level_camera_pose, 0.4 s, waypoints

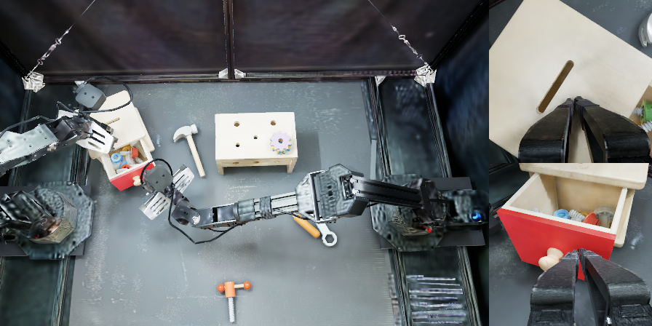R -244 945 300, -70 34 63, 67 2 74, 0. L -342 904 405, 27 84 48, 88 -1 -47, 0. Camera 1025, 1 94 33, 100 -1 0
R439736325430534563567502574000 L415726351527584548588499453000

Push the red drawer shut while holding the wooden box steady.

R434740337430535563567500574000 L414728350526585546588499452000
